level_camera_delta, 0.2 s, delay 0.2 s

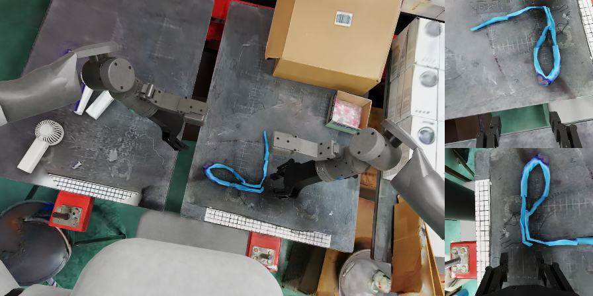R 191 780 121, -53 84 -12, 18 25 95, 32. L -12 772 238, 56 81 -16, -28 0 -96, 61. Camera 867, 8 96 25, 100 -9 0

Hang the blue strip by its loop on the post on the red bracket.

R581458468523512516511 L505503495501499501501
